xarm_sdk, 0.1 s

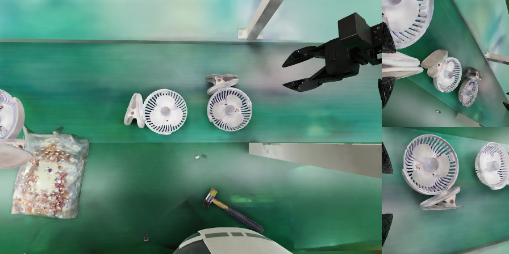R 465 -195 194, -3 55 -84, 100 -4 -6, 51. L 257 534 267, 32 -75 -58, -84 -51 20, 29. Camera 278 92 782, 7 -3 -100, 0 -100 3
right.set_servo_cartesian([464.8, -194.7, 194.2, -176.0, -32.9, 85.8])
right.set_gripper_position(469)
left.set_servo_cartesian([256.6, 533.8, 267.0, 160.5, -52.3, -43.1])
left.set_gripper_position(270)

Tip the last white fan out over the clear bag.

right.set_servo_cartesian([465.0, -194.7, 194.4, -176.0, -32.9, 85.8])
right.set_gripper_position(481)
left.set_servo_cartesian([258.7, 533.2, 269.0, 160.9, -52.5, -43.4])
left.set_gripper_position(0)
